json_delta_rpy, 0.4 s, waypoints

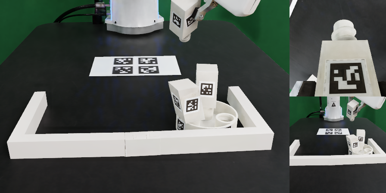R 524 55 189, -19 -36 -91, 77 53 -37, 34. Camera 1094 -73 305, -89 8 -44, 10 100 -1

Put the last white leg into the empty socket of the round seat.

{"arm": {"position": {"x": 83.2, "y": 58.6, "z": -5.6}, "rotation": {"roll": -16.8, "pitch": -29.6, "yaw": -4.9}, "grip": 0.00}}
